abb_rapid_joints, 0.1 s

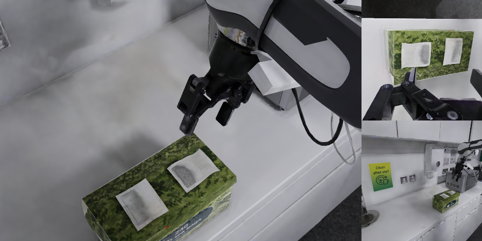R joints -9 10 -12 -91 26 91 -23, 578 -105 265, 1 41 -91, 3 91 41, 79. Camera 286 182 805, 47 -39 -79, -64 -77 0
MoveAbsJ [-9.5,9.9,-12.4,-90.6,25.6,91.1,-23.1], vmax, fine, tool0;
g_MoveTo 79.4;

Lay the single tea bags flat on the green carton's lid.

Stop;
